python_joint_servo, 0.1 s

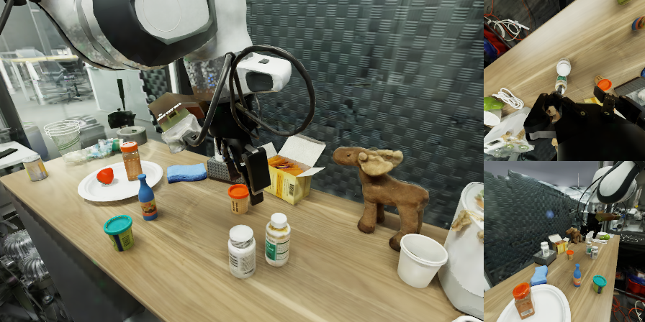R joints -5 10 -3 -127 -4 146 17, 580 -85 139, 14 -5 -99, 37 93 0, 74. Camera 317 -328 373, 65 62 -45, 68 -73 -2
arm.servo_j([-0.082, 0.172, -0.056, -2.216, -0.076, 2.541, 0.304])
arm.gripper.move(0.074)

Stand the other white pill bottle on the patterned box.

arm.servo_j([-0.115, 0.124, -0.077, -2.358, -0.079, 2.648, 0.256])
